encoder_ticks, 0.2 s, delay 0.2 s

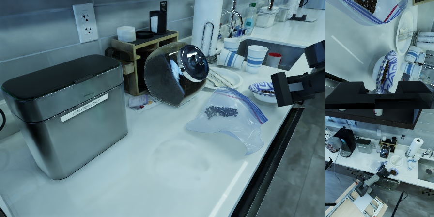R joints -5 73 40 -9 6 -85, 350 -90 69, 73 -17 -66, 64 -14 75, 20. Camera 13 565 395, 74 -39 -54, -46 -89 0
1994,2873,2503,1948,2116,1081,20

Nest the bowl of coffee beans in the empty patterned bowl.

2016,2812,2470,1932,2139,1101,61
